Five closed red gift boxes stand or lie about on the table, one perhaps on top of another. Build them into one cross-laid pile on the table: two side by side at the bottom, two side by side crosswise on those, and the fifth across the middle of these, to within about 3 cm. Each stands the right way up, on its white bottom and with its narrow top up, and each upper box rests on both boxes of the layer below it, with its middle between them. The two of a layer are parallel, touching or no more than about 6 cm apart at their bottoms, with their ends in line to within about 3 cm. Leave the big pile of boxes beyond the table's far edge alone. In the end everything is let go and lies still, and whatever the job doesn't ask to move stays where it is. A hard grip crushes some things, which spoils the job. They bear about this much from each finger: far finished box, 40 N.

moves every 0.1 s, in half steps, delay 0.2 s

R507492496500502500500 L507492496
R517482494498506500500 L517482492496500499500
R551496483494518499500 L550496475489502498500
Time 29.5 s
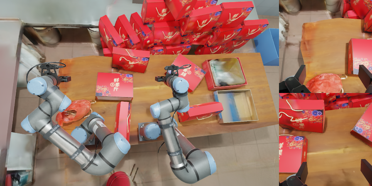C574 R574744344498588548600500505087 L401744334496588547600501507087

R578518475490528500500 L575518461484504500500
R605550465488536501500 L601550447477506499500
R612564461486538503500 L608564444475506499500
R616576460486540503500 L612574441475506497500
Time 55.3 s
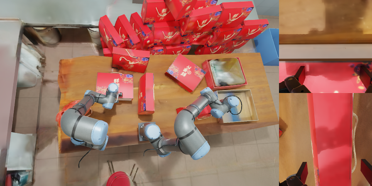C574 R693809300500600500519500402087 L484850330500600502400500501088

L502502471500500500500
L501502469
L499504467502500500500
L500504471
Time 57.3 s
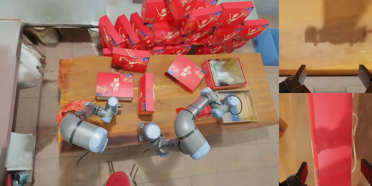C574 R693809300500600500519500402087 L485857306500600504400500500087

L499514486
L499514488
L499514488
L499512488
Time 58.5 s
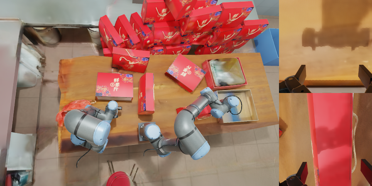C574 R693809300500600500519500402087 L485864302500600505400500500087

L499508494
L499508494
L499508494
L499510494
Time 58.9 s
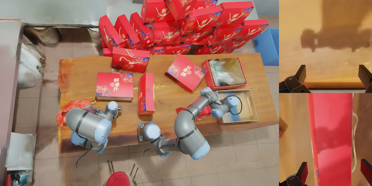C574 R693809300500600500519500402087 L485866301500600505400500500087

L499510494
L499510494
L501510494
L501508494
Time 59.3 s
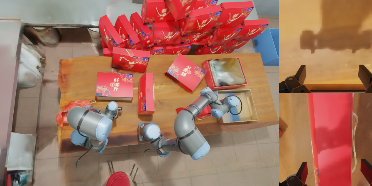C574 R693809300500600500519500402087 L485867301500600505400500500087

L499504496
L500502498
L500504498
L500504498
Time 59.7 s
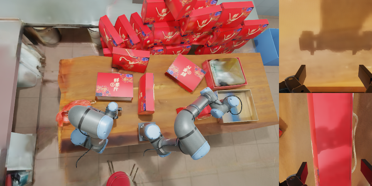C574 R693809300500600500519500402087 L485868300500600505400500500087

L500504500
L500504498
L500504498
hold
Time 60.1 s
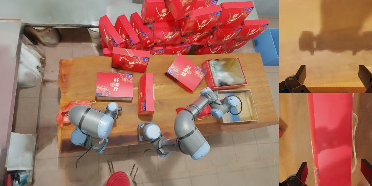C574 R693809300500600500519500402087 L485869300500600505400500500087

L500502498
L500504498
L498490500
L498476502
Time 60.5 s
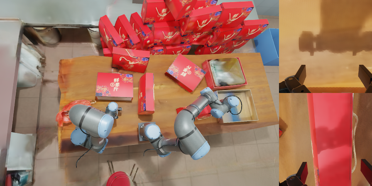C574 R693809300500600500519500402087 L485869300500600505400500500087

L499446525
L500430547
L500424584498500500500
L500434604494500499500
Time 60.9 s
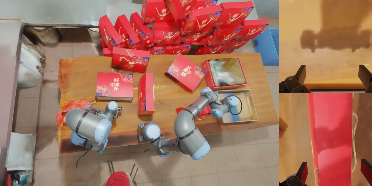C574 R693809300500600500519500402087 L484864302500600504400500500087

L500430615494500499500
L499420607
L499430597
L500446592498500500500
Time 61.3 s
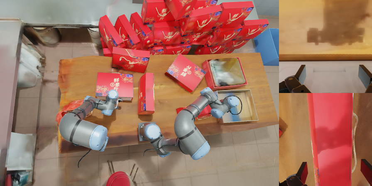C574 R693809300500600500519500402087 L484851320500600501400500501087

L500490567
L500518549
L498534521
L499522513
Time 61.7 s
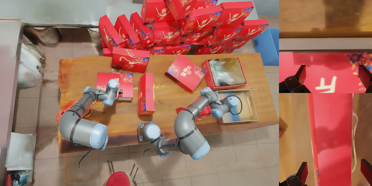C574 R693809300500600500519500402087 L484844335500600500400500501087

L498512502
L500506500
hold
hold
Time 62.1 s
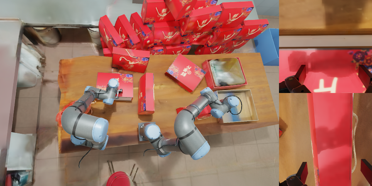C574 R693809300500600500519500402087 L484847337500600500400500501087

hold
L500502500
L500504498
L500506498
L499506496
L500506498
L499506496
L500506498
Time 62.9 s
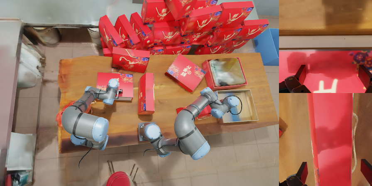C574 R693809300500600500519500402087 L484848337500600500400500501087

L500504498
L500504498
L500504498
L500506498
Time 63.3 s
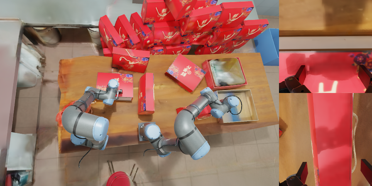C574 R693809300500600500519500402087 L484849336500600500400500501087

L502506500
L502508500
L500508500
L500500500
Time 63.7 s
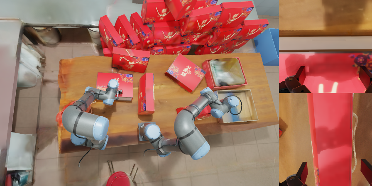C574 R693809300500600500519500402087 L484850336500600500400500501087

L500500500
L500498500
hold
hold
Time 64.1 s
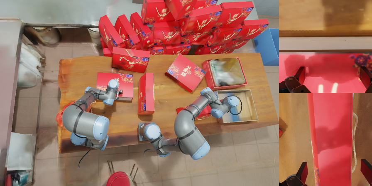C574 R693809300500600500519500402087 L484850336500600500400500501088

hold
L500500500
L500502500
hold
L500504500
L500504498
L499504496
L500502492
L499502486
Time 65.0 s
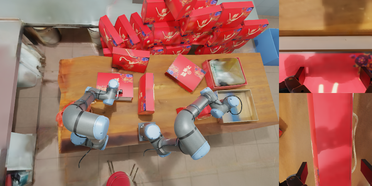C574 R693809300500600500519500402087 L484850337500600501400500501088

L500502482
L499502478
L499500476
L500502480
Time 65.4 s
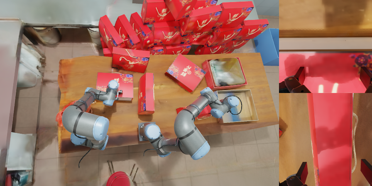C574 R693809300500600500519500402087 L484850335500600501400500500088

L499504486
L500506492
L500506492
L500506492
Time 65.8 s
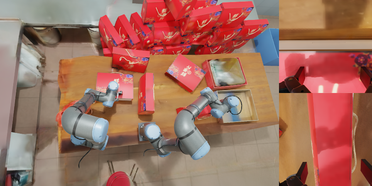C574 R693809300500600500519500402087 L484850333500600501400500500088

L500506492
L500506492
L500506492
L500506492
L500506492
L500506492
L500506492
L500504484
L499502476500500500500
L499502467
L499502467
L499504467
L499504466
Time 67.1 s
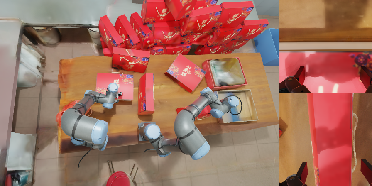C574 R693809300500600500519500402087 L484849331500600503400500500088

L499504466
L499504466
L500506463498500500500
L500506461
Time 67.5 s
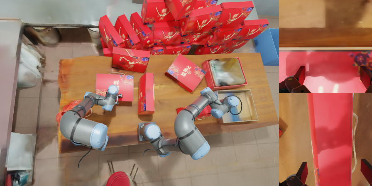C574 R693809300500600500519500402087 L484849326500600503400500500088

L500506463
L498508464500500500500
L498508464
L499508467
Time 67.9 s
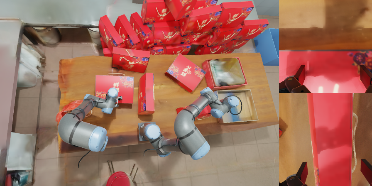C574 R693809300500600500519500402087 L484849321500600503400500500088

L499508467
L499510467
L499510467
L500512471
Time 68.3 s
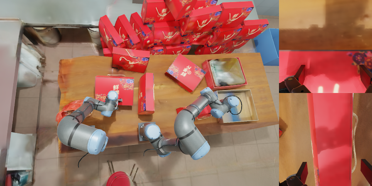C574 R693809300500600500519500402087 L484850316500600504400500500088

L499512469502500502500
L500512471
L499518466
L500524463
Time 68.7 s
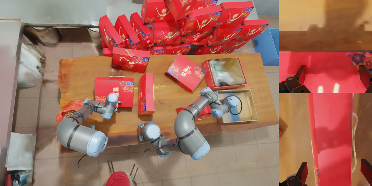C574 R693809300500600500519500402087 L484851312500600504400500500087

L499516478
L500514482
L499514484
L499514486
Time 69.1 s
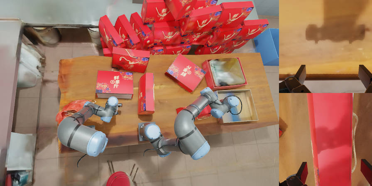C574 R693809300500600500519500402087 L484854307500600505400500500087

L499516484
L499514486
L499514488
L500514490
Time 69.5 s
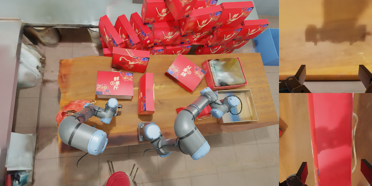C574 R693809300500600500519500402087 L484857304500600505400500500087

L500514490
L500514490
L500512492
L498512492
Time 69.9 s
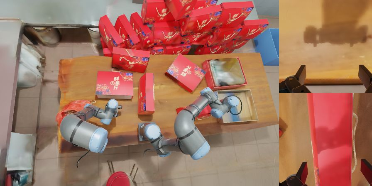C574 R693809300500600500519500402087 L484859303500600505400500500087

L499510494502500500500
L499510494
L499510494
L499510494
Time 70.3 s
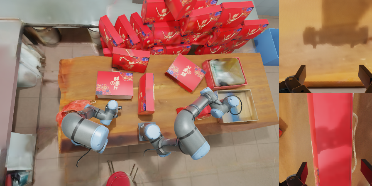C574 R693809300500600500519500402087 L484861302500600505400500500087

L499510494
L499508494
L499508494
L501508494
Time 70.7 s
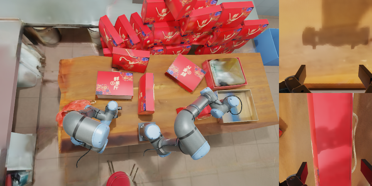C574 R693809300500600500519500402087 L484862302500600506400500500087

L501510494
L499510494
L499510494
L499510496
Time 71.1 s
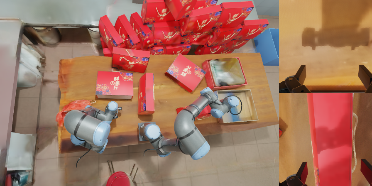C574 R693809300500600500519500402087 L484864301500600506400500500087

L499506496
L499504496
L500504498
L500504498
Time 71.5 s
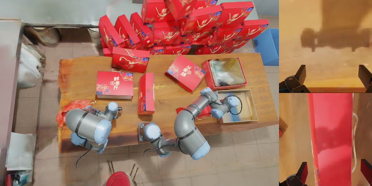C574 R693809300500600500519500402087 L484865300500600506400500500087

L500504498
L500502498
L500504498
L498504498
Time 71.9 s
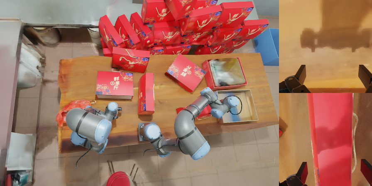C574 R693809300500600500519500402087 L484866300500600506400500500087

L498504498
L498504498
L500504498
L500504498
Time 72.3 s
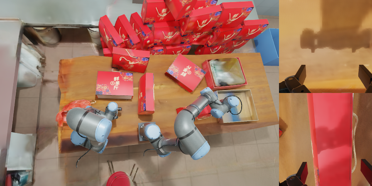C574 R693809300500600500519500402087 L484866300500600506400500500087

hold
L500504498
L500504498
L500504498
